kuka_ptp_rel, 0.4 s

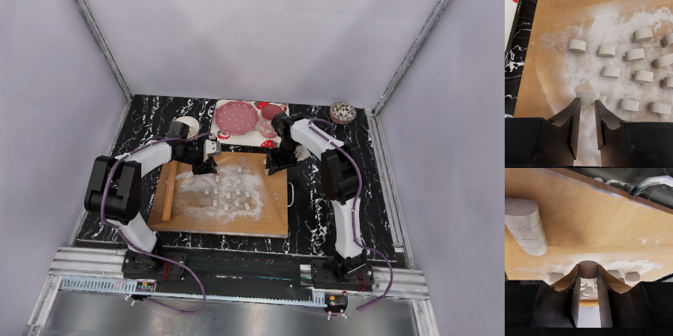R joints 26 126 101 -68 -9 95, 345 -66 61, -11 12 -99, -93 -37 5, 18. L joints -10 98 58 -26 51 61, 329 139 88, 13 -80 -58, -99 -15 -2, 18. Camera -162 1 934, 51 0 -86, 4 -100 2

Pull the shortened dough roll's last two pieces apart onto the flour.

R: PTP_REL {A1 7.31, A2 -0.04, A3 -2.53, A4 3.79, A5 0.43, A6 10.66}
R: GRIP(0.0)
L: PTP_REL {A1 4.12, A2 4.75, A3 2.73, A4 -8.79, A5 1.06, A6 13.00}
L: GRIP(0.0)
